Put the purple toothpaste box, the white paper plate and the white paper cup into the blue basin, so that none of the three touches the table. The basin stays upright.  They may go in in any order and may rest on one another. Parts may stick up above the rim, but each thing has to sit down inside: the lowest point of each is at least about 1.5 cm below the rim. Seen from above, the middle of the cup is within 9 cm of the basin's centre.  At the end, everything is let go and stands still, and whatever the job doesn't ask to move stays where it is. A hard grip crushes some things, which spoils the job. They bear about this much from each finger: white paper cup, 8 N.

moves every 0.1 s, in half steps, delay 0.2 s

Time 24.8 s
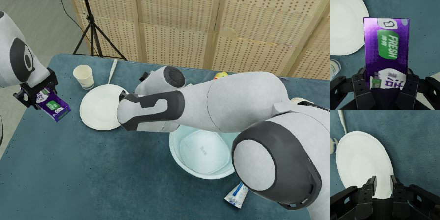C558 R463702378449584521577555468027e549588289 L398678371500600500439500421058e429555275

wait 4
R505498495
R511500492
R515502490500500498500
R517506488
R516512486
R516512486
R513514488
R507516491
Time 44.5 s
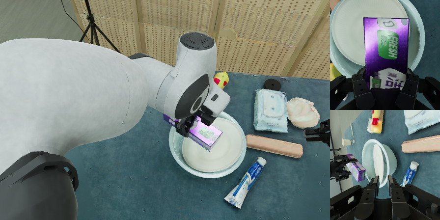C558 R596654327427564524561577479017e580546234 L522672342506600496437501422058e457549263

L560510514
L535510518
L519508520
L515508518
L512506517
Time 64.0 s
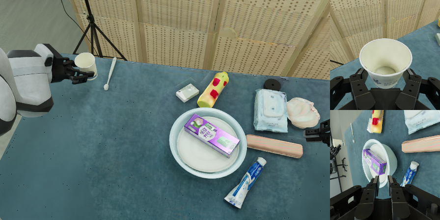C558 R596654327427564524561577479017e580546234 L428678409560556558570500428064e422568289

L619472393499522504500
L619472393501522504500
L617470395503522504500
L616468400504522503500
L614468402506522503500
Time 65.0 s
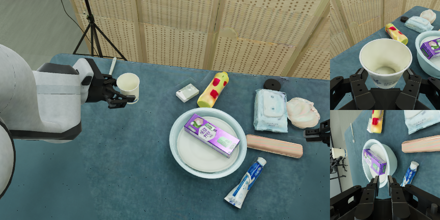C558 R596654327427564524561577479017e580546234 L470667375572558540551496414064e438550267

L613486408508520503500
L607492413508520503500
L600498420508518503500
L595504425508518503500
L593508429508516503500
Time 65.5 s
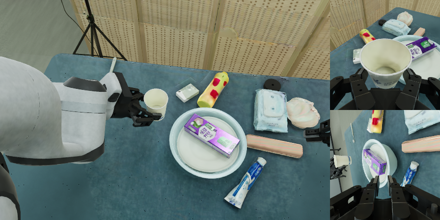C558 R596654327427564524561577479017e580546234 L494665355577557529539496408064e446546255

L594514431507516505500
L594518431507516505500
L590522433509516507500
L588524436509516507500
L574522450509514507500
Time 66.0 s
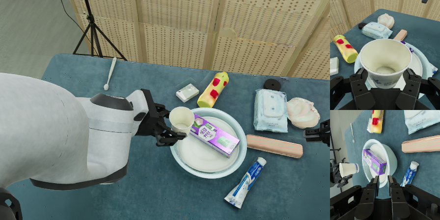C558 R596654327427564524561577479017e580546234 L513666339580556521528495404064e450545250

L561520461509510507500
L538516483509506505500
L520512497507504505500
L509510507507502505500
L504510512507502505500
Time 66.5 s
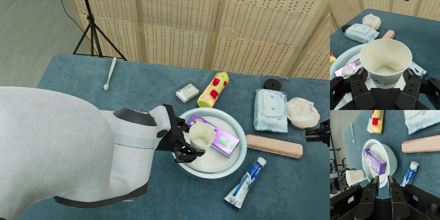C558 R596654327427564524561577479017e580546234 L525669329581556516521496402064e452545249

L506510511507502505500
L506510511507502505500
L507508509504500503500
L507506509
L507504509
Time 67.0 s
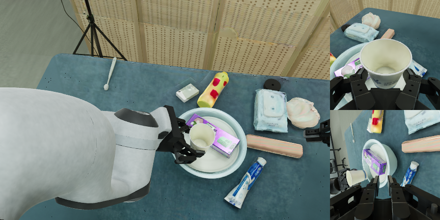C558 R596654327427564524561577479017e580546234 L525669329580557516521498402064e453545249

L503502510
L501500508
L499500504
hold
hold
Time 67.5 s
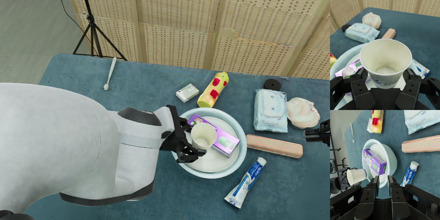C558 R596654327427564524561577479017e580546234 L526670330580557517521499402064e453545250

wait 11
L500516498
L500534500
L502552500
L502568500
L502566502
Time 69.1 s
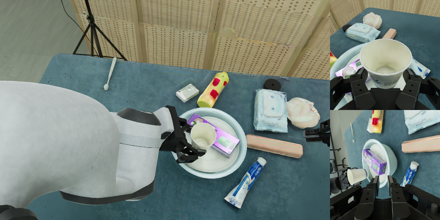C558 R596654327427564524561577479017e580546234 L526671330580557518522500402064e453545252

L505560507
L506550513
L504542518
L502540518
L500542516
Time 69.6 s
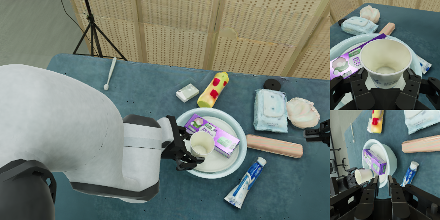C558 R596654327427564524561577479017e580546234 L526680328580557517521499402064e453548260

L500534516
L500526516
L500518516
L500512516
L500512514
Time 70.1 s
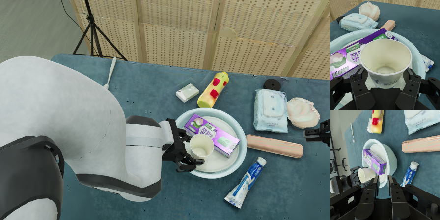C558 R596654327427564524561577479017e580546234 L526684329580557517521499402064e453550265

L500512512
L499512510
L501510506
L502506502
hold
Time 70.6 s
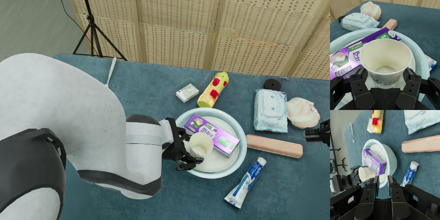C558 R596654327427564524561577479017e580546234 L526685330580557517521499402064e452550267

L504498497
L502496498
L500496498
hold
L498496498
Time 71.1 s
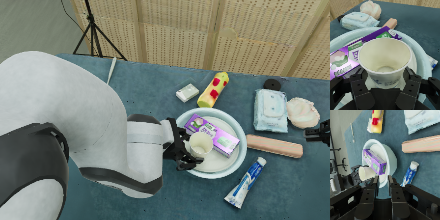C558 R596654327427564524561577479017e580546234 L526686330580557517521499402064e453551269

L498496498
L498496498
L498496498
L498496498
L500496498
L500496498
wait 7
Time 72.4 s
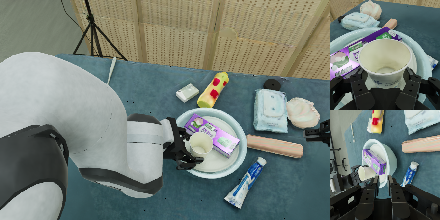C558 R596654327427564524561577479017e580546234 L526686331580557517521500402064e453551268

L500500500500500500513
L500500500500500500513
L500500500500500500511
hold
hold
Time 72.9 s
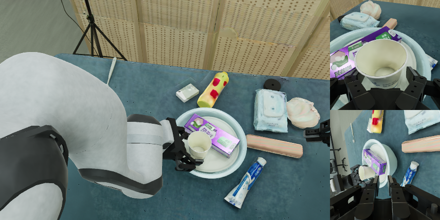C558 R596654327427564524561577479017e580546234 L526686330580557517521500402076e453551268

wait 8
L486490498
L471478494
L457466492
L444456487
L440442488
L440432490499504496500
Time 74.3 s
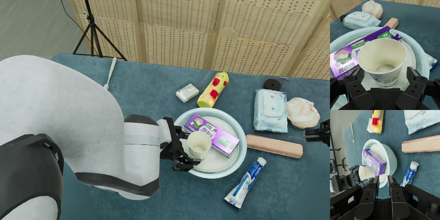C558 R596654327427564524561577479017e580546234 L523684330579558518523500403077e452549264

L441418494499506496500
L443406498499506496500
L451414496499506496500
L457424494
L472454488
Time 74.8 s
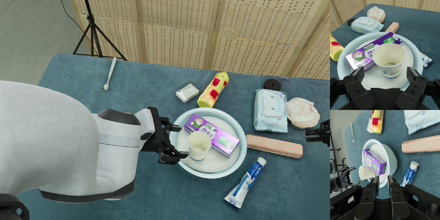C558 R596654327427564524561577479017e580546234 L513671332579558519523500403077e451545249

L482476484498506498500
L490494483496506499500
L494502485496506499500
L494504489496506499500
L497502490498506498500
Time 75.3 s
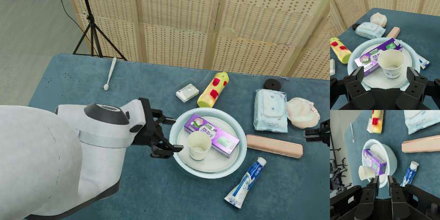C558 R596654327427564524561577479017e580546234 L509663332579558520524501403077e451543239

L495502495
L496500497
hold
hold
hold
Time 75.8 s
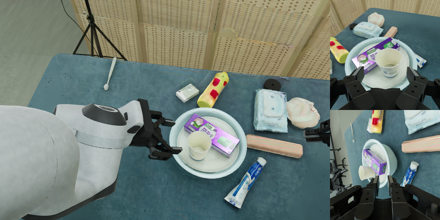C558 R596654327427564524561577479017e580546234 L508664331580557517521500402077e450543239

hold
hold
hold
hold
hold
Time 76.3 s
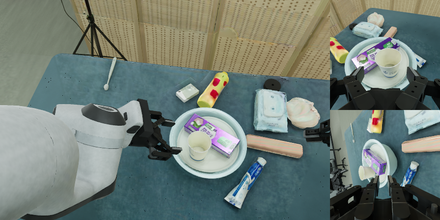C558 R596654327427564524561577479017e580546234 L508664330580557517521500402077e450543239

hold
hold
hold
hold
hold
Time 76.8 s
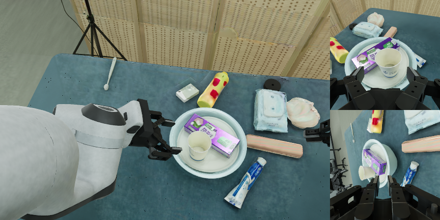C558 R596654327427564524561577479017e580546234 L508664330580557517521500402077e450543239

hold
hold
hold
hold
hold
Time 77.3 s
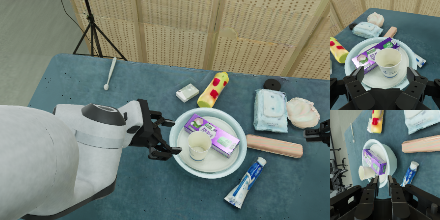C558 R596654327427564524561577479017e580546234 L508664330580557517521500402077e450543239

done
